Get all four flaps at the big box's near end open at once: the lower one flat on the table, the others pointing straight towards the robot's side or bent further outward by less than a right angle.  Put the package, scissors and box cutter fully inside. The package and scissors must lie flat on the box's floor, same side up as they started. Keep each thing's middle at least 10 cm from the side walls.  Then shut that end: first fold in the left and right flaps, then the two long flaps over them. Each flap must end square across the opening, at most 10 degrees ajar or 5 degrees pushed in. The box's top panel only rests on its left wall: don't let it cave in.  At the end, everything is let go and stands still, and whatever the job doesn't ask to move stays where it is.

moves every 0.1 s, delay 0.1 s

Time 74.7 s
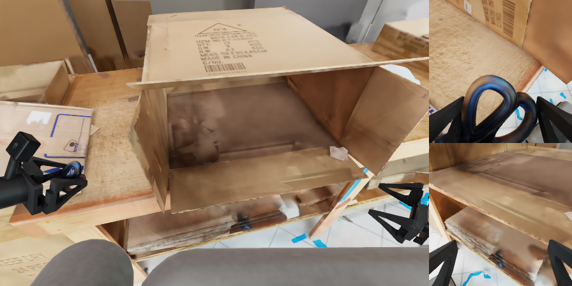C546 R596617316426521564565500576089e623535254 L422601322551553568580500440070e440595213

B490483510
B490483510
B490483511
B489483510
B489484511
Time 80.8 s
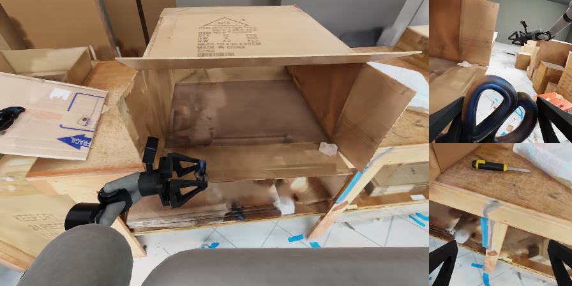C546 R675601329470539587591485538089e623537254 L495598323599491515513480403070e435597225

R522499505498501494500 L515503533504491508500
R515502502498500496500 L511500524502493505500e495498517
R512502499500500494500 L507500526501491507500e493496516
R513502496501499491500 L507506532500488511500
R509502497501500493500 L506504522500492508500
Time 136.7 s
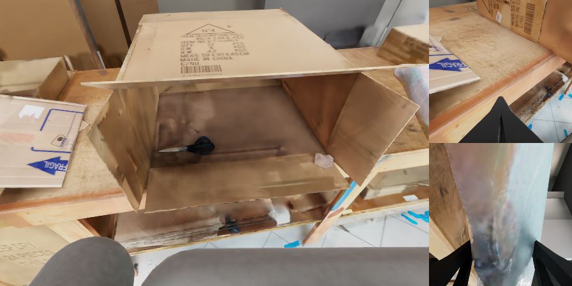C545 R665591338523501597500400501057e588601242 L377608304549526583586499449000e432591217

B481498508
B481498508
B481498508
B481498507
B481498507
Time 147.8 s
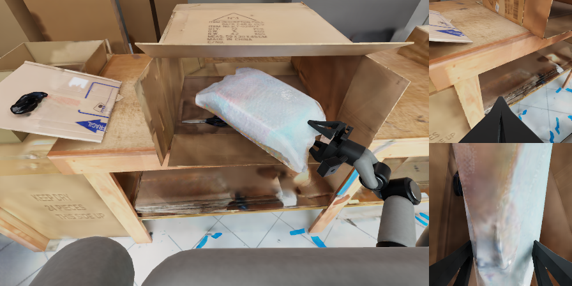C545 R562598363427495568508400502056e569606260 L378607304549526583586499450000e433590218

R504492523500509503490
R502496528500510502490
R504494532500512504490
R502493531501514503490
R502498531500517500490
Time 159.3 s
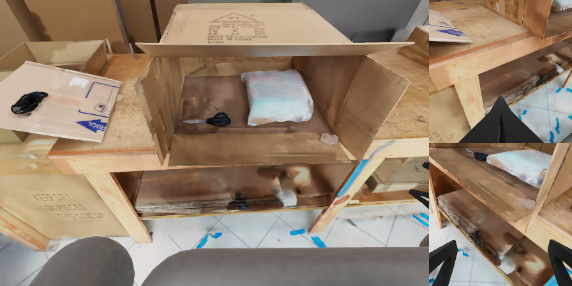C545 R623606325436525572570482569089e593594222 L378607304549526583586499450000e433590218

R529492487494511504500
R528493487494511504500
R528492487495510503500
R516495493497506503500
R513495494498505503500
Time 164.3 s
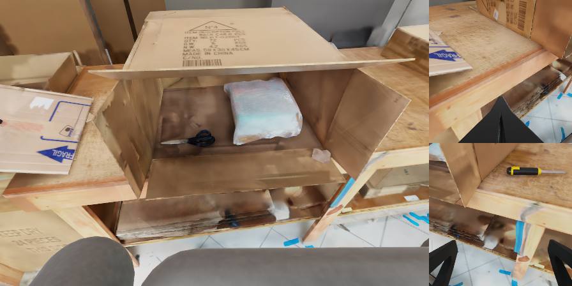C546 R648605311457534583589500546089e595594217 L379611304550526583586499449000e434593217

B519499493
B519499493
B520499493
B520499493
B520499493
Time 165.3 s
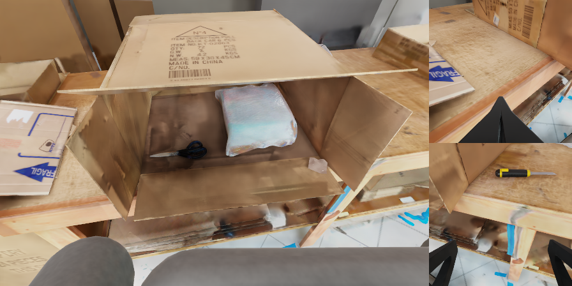C545 R651607312456534583589500546089e598596218 L382613304549526583586499449000e437595218

B519499493
B519499493
B518497495
B518494497
B517492498
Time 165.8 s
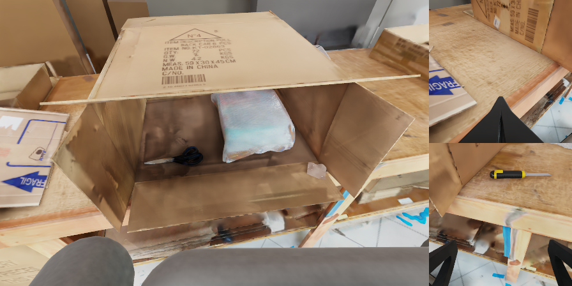C546 R648603312456534583588500547089e596592217 L379608303549526583586499449000e435591216

B516490499
B516489500
B516489500
B516488500
B516488500
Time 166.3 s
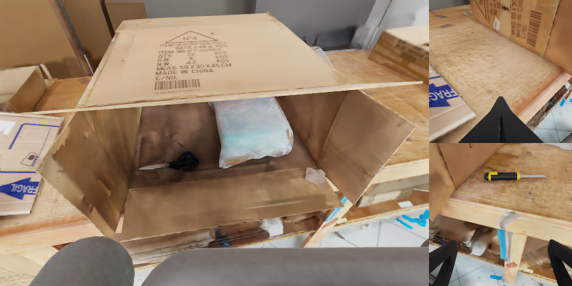C546 R648606313456534583588500547089e596595218 L379612303549526583586499450000e434594217

B516488500
B516488500
B516489500
B515489500
B515489500
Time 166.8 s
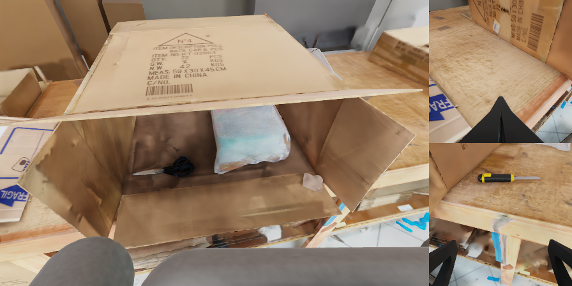C546 R643604315457534584589500546089e590593221 L374609308550526583586499449000e429592221

B515489500
B516488500
B516488500
B516488500
B516488500
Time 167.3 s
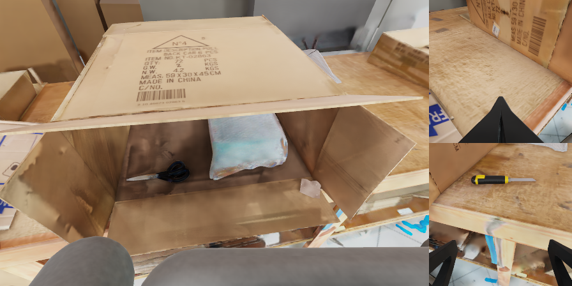C546 R648607313456534583588500547089e596596218 L379612304549526583586499450000e434595218

B516489500
B516489500
B516489500
B516488500
B516488500
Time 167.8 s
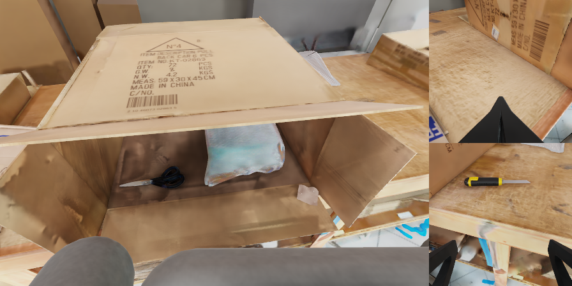C545 R648604311456534583588500547089e595593217 L379610303549526583586499449000e434592216

B516488500
B516488500
B515489500
B511491500
B507494500
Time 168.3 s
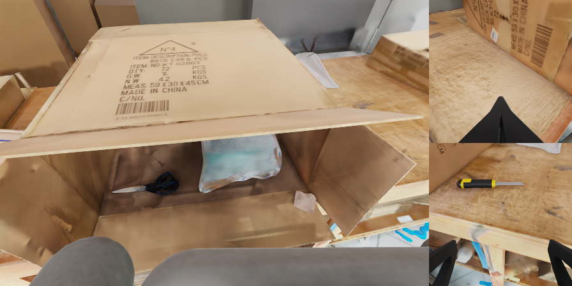C545 R645603312456534583589500546089e592591217 L376608304549526583586499449000e431591217

hold
hold
hold
hold
R493501512496501499480
R485504525492501497480
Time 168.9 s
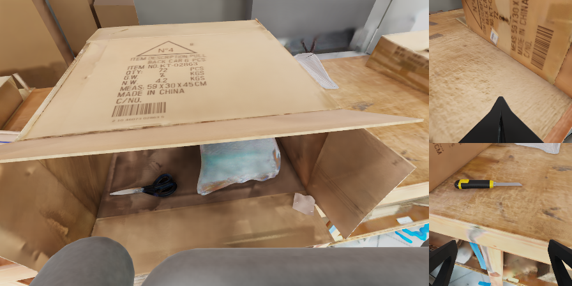C546 R645603312455535583588501547085e595591216 L377608299548526584587499451000e433591213

R479504533490500495489
R487503521493500497500
R489503520494501498481e502502511
R487506525492502497481e503502515
R478504533491501497490
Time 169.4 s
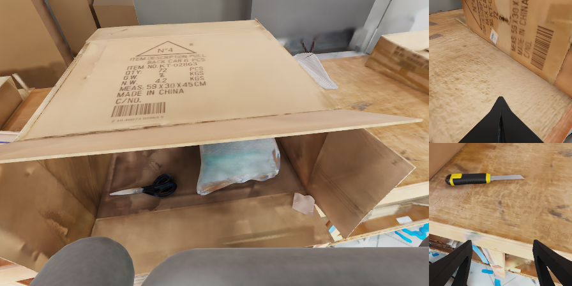C546 R638605324459548577589503545053e597590219 L377608299548526584587499451000e433591213

R480503532492502495486
R480505531493502495485
R481507527493501496491
R482508525494502496489
R480509527494502495489
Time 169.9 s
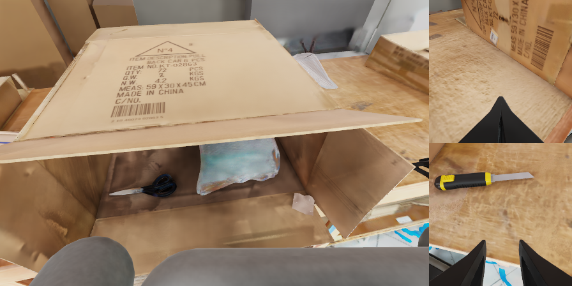C546 R627610339465561571591504541027e602589228 L377608299548526584587499451000e433591213

R480509523495501496494
R482507522496501495490
R484508522496502495490
R481509521496501496494
R492501513498501497500
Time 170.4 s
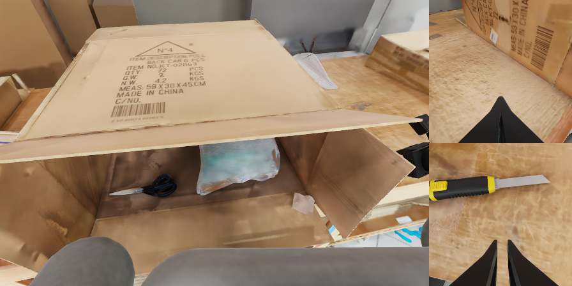C546 R617617349470569566592503539010e604588235 L377608299548526584587499451000e433591213

R493500510499501497490
R492503510498502497490
R489505510498501498500
R494501510
R496500508499501498500
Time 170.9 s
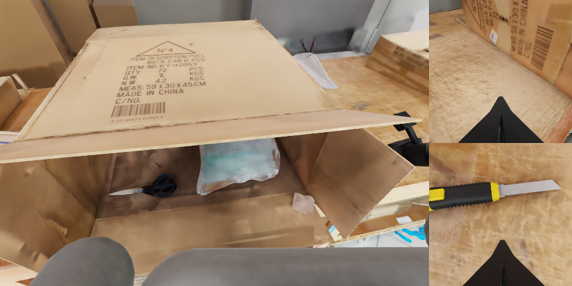C546 R613619353474572564593501537000e605588240 L377608299548526584587499451000e433591213

R496502506
R496501506
R496501506499501498500
R496502505
R498500504
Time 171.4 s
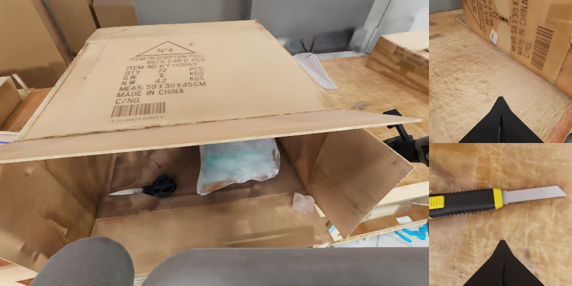C546 R610620356475574563593500536000e605588243 L377608299548526584587499451000e433591213

R500499502
hold
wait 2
R495508508498500499500
R489515515497500499500
R489516516
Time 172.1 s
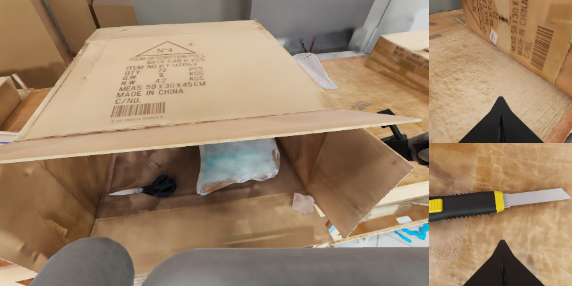C546 R608623359476575561593500537000e605588245 L377608299548526584587499451000e433591213

R495513514499501499500
R497514511
R497514509
R497507513
R494503516
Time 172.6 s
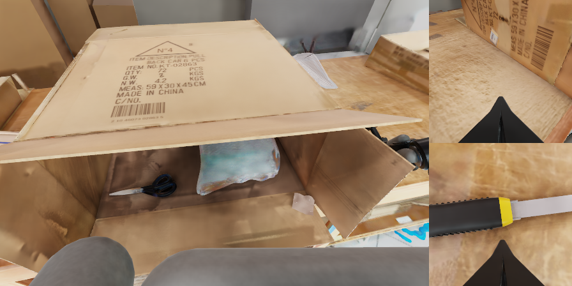C546 R604633364477578559593501536000e603588252 L377608299548526584587499451000e433591213

R493496521
R495495522
R493495521
R491495520
R489496520
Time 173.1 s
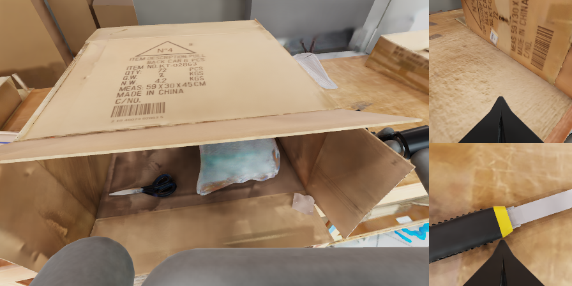C546 R600633373477577559593501536000e601587260 L377608299548526584587499451000e433591213

R488496519
R486496517
R486497515
R487495513501500500514
R488494511501500500506
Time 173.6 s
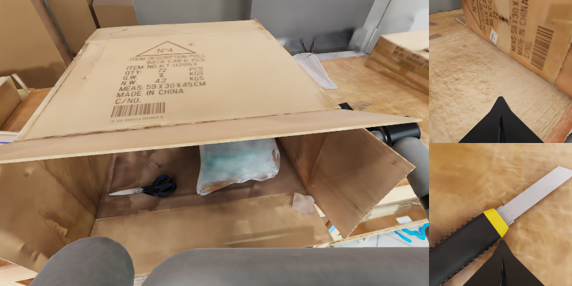C546 R594632380477577560593500536001e598587267 L377608299548526584587499451000e433591213

R497484505500500500508
R505476500
R505474495500501500520
R502474494501501500517
R494484487499502500531
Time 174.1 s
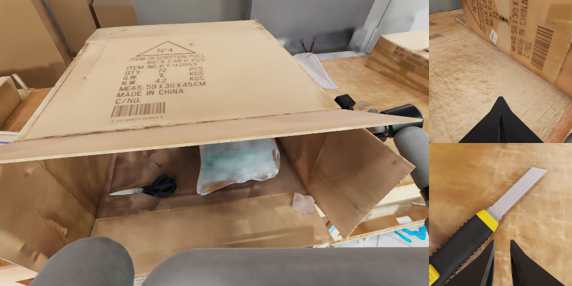C546 R594624381479577560594499535019e598586268 L377608299548526584587499451000e433591213

R491493481497504500523
R490497481497504500535
R490496485498503501524
R492496488499503501513
R496496493
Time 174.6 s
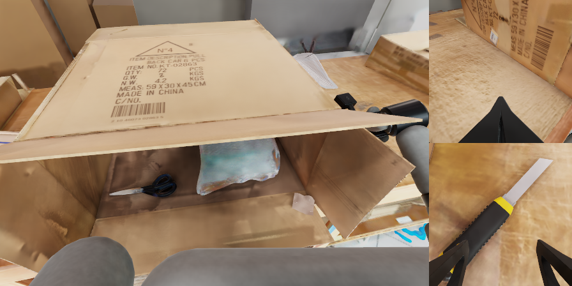C546 R590620373483580558595498530067e598588265 L377608299548526584587499451000e433591213

R496498494499501501522
R497497494499501501522
R495495494500501501513
R495496493500502501500
R495498493
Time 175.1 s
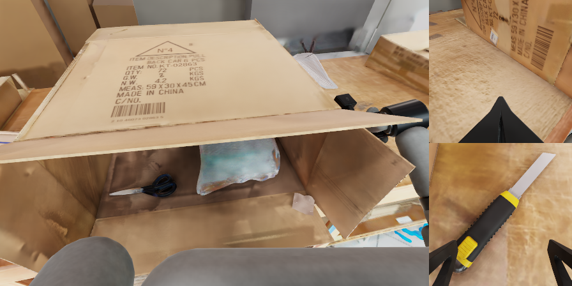C546 R589619370485581557596498527089e597590264 L377608299548526584587499451000e433591213

R496498493499501501500e502498497
R498498496e504496499
R500497498
R500498500
R500498500
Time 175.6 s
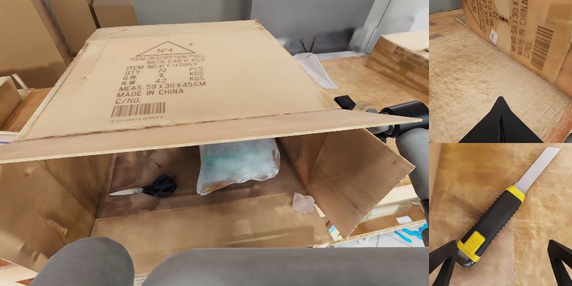C546 R587619368485581557597500526089e597590263 L377608299548526584587499451000e433591213

R500498499
hold
R501497500
R501498500
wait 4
Re510489500
Re521479499
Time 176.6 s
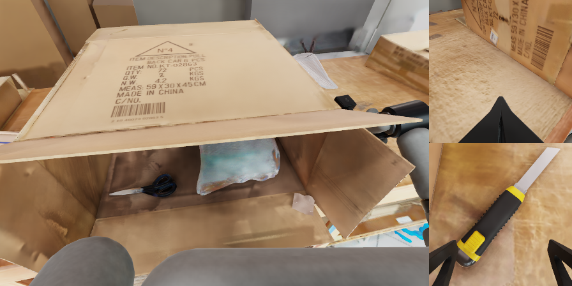C546 R587619368484581557597500526089e598589263 L377608299548526584587499451000e433591213

R503500500e526472500
R502499500e526468501
R503498502e525465502
R511498501500503497500
R512498500500504497500
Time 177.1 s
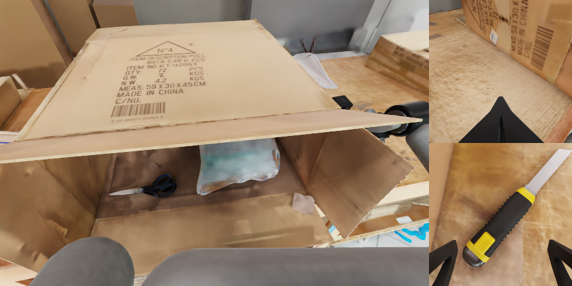C546 R585619368482581556596501529089e606580263 L377608299548526584587499451000e433591213

R506499499
R504499499
hold
R498500499
R498500499
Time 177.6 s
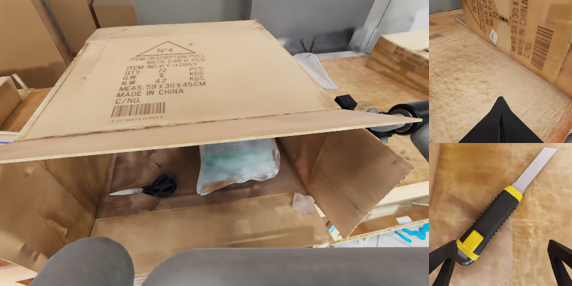C546 R587619368486581557597499526089e608577263 L377608299548526584587499451000e433591213

hold
hold
hold
hold
R496506510500504501500
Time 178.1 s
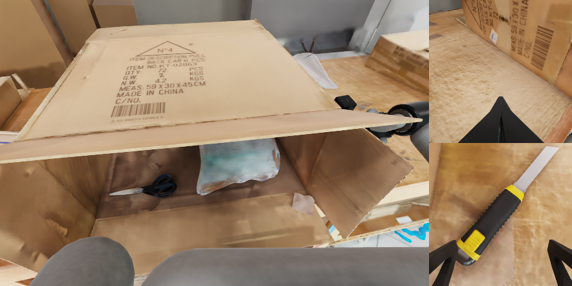C546 R587619368485581557597500526089e607578264 L377608299548526584587499451000e433591213

R493512520500509501500
R488514524501510501500
R490510523501509500500e467522520
R494504516501505500500e474518513
R494507509500503501500
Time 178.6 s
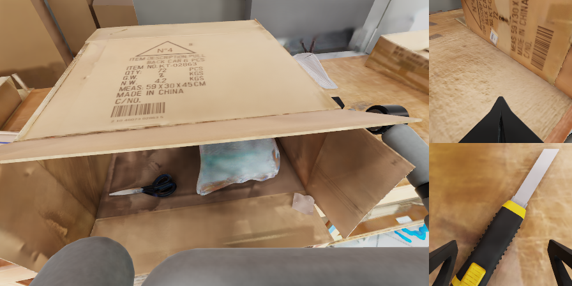C546 R584625376493581558599500513089e599584270 L377608299548526584587499451000e433591213

R500508508
R502507505
R499505504501501500500e487509502
R498506504e486511501
R498508502
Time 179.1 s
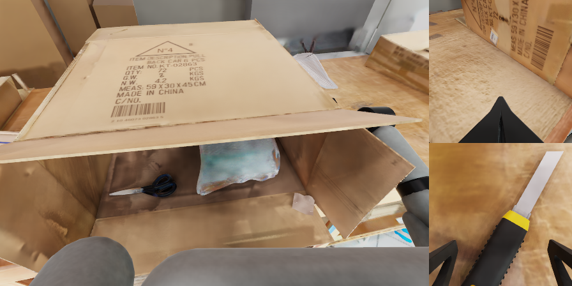C546 R584629380495580559600499510089e594587272 L377608299548526584587499451000e433591213

R499505500
R502505500
R500506501
R500508501e491506500
R500507501e490506501
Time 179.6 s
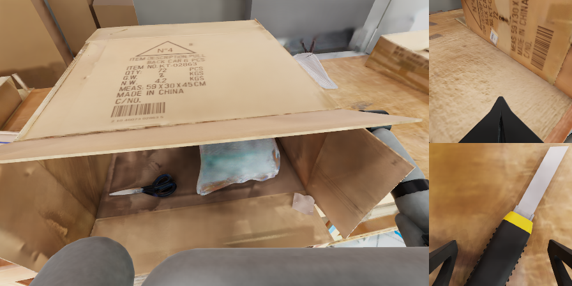C546 R584632380495580559600499509089e591589272 L377608299548526584587499451000e433591213

R498504500
R501501499
R503500499
R503500499
R503500499
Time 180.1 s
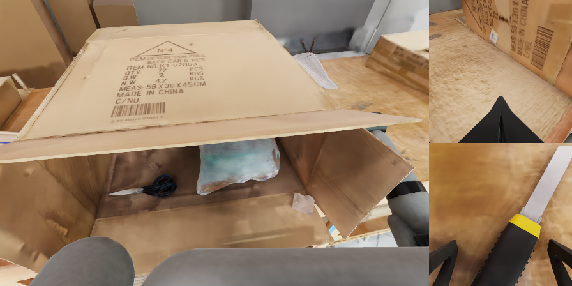C546 R583633381494580560600500510089e589590273 L377608299548526584587499451000e433591213

R502500499
hold
hold
hold
R501499499500500500460
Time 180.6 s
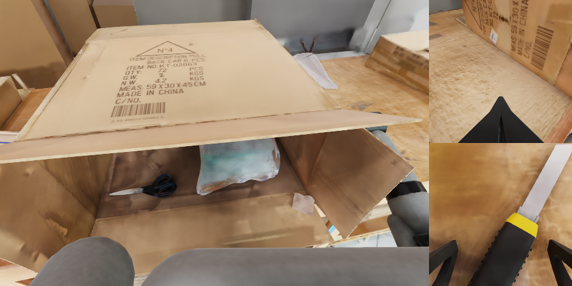C546 R583633381495580559600500510089e589590273 L377608299548526584587499451000e433591213

R500499500500500500460
R500499500500500500460
R500499500500500500460
R500498500500500500461
R500498500500500500466
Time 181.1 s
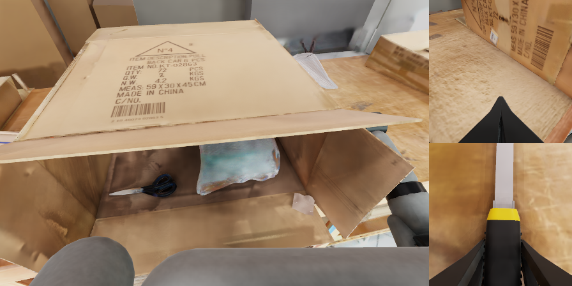C546 R583633381495580559600500509034e590590272 L377608299548526584587499451000e433591213

R500499500500500500466
R500499500500500500466
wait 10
R505486498501497500490
R511473495503495500490
R521466491505495501490
R524467488506495501490
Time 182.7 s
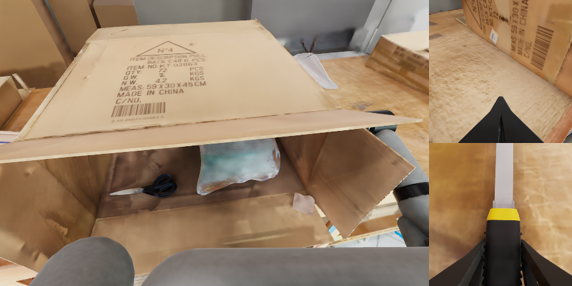C546 R587626379491579561599501514034e594589269 L377608299548526584587499451000e433591213

R526477482504495500490
R525487478502496500490
R525489479503497501490
R524487480504496501490
R524488479503496501490
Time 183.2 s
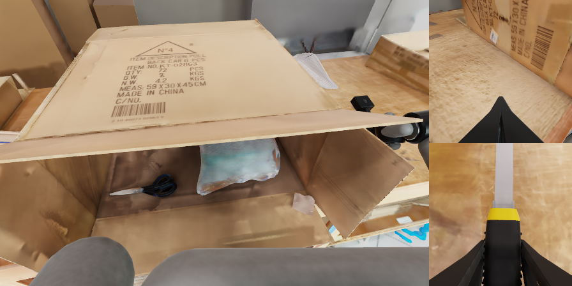C546 R601618369486575565598501519034e604585257 L377608299548526584587499451000e433591213

R525489477503496501490
R513493486502497501490
R512494486501497500490
R516490483502496502490
R527486479504497500490
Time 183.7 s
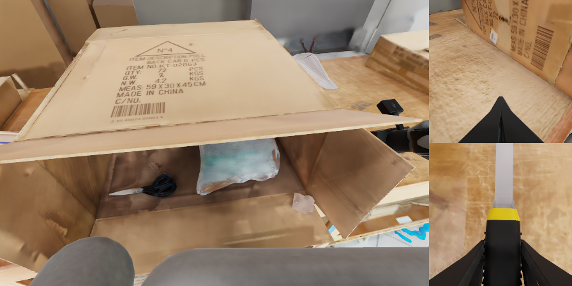C546 R613614360482572567597502524034e609582247 L376608298548526584587499451000e433591213

R514493487502497500490
R510498484501497501490
R514493479502497502490
R525489475503498501490
R520494473502497501490
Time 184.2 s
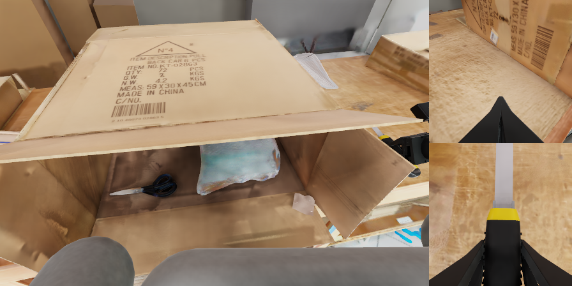C546 R622610352480570569596501526034e610581237 L377608299548526584587499451000e433591213

R520496471
R520496470501498500490
R521495471
R522495470502499500490
R521496469
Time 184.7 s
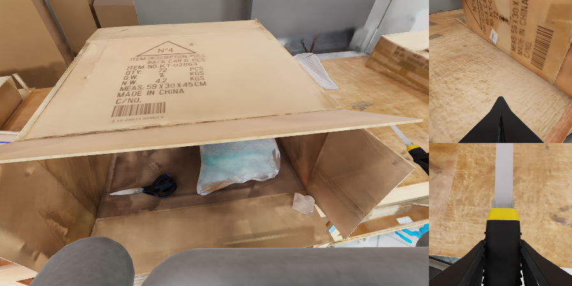C546 R633607337476567570595502530034e608581225 L377608299548526584587499451000e433591213

R514498480
R513497481501499500490
R516494477502498500490e488507490
R522492472e487509490
R514497480502501500490
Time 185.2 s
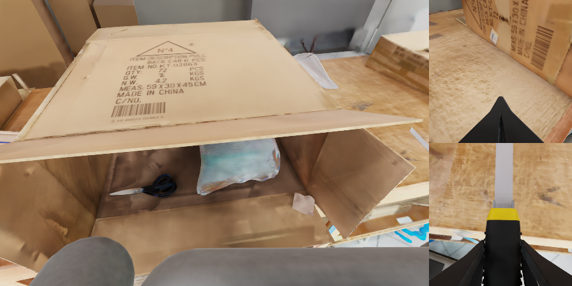C546 R641606326475566571595502531034e605582219 L377608299548526584587499451000e433591213

R510494486
R510494487
R512494486501499499490e493506500
R509497488e492508502
R507495492
